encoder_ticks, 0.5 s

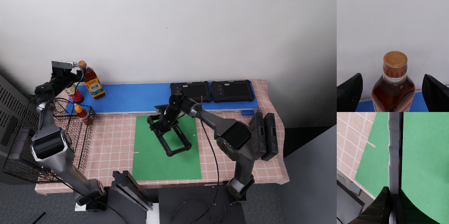R joints 37 107 -81 30 65 -1, 242 23 135, -23 42 -88, 39 -79 -47, 5. L joints 25 102 -82 -79 38 88, 518 385 292, 91 -20 -37, -22 -98 -1, 65. Camera -140 -20 965, 51 -1 -86, -5 -100 -2
2466,3266,1128,2390,2785,2033,5,2328,3211,1110,1148,2480,3049,65

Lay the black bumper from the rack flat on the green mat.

2507,3238,1175,2282,2790,1822,0,2328,3211,1110,1148,2480,3049,66
